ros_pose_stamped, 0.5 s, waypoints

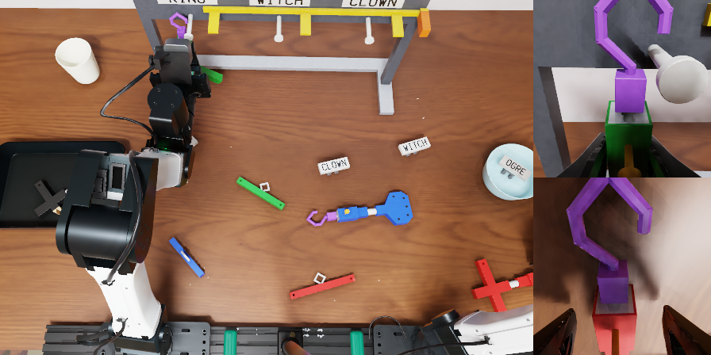R 123 -482 24, -3 15 -99, -97 -24 0, 54. L 527 202 177, 100 -2 -2, -2 -100 2, 23. Camera 10 43 892, 34 1 -94, 1 -100 0
right_pose: {position: {x: 0.1233, y: -0.4817, z: 0.0236}, orientation: {x: -0.785, y: 0.614, z: 0.061, w: 0.050}}
right_gripper: {position: 0.0543}
left_pose: {position: {x: 0.5272, y: 0.2020, z: 0.1769}, orientation: {x: 0.715, y: 0.001, z: 0.699, w: 0.017}}
left_gripper: {position: 0.0232}

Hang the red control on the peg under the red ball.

right_pose: {position: {x: 0.1242, y: -0.4756, z: 0.0170}, orientation: {x: -0.784, y: 0.613, z: 0.073, w: 0.061}}
right_gripper: {position: 0.0556}
left_pose: {position: {x: 0.5270, y: 0.1968, z: 0.1736}, orientation: {x: 0.716, y: 0.004, z: 0.698, w: 0.015}}
left_gripper: {position: 0.0069}
